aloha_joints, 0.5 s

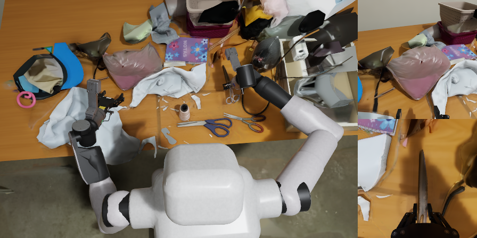R joints 59 46 -69 -91 132 51 -68, 484 -198 57, 25 2 -97, 10 -100 0, 21. L joints 9 19 -20 -117 1 54 -42, 463 318 125, 78 -23 -58, -28 -96 1, 70. Camera 5 54 1155, 30 -1 -95, -7 -100 -2
[0.154, 0.335, -0.357, -2.044, 0.021, 0.935, -0.736, 1.00, 1.024, 0.804, -1.212, -1.591, 2.299, 0.882, -1.179, 0.29]

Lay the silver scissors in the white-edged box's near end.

[0.154, 0.335, -0.357, -2.044, 0.021, 0.935, -0.736, 1.00, 1.059, 0.819, -1.242, -1.608, 2.307, 0.859, -1.168, 0.00]
